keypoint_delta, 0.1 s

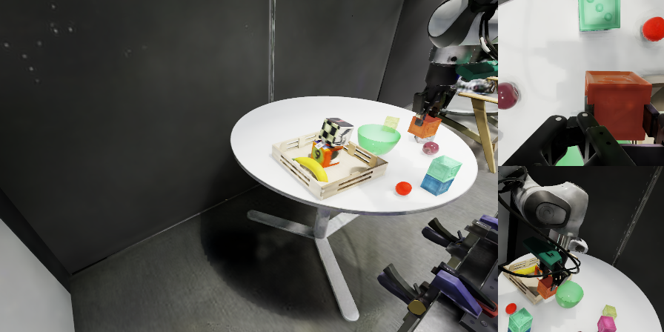R 529 329 681, 1 100 -4, -94 -1 -35, 48. Camera 525, -2 57 82, 100 4 0

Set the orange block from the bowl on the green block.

R514488467462501499538502525
